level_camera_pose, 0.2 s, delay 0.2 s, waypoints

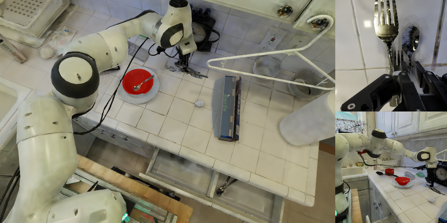R 92 790 583, 15 99 -7, 41 0 91, 16. Camera 811, 0 93 38, 100 0 0
R523697396515599493541500591016

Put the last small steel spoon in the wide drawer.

R523698396516598493542500591016
